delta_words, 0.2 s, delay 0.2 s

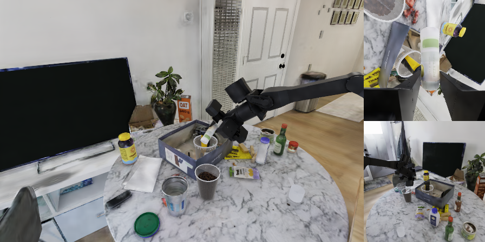R 115 341 623, -55 65 52, -69 -71 15, 25. Camera 604, -2 44 90, 100 5 0

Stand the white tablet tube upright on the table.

R left 54 down 18 near 106 tipaway 15 ccw 21 tipright 7 close 25
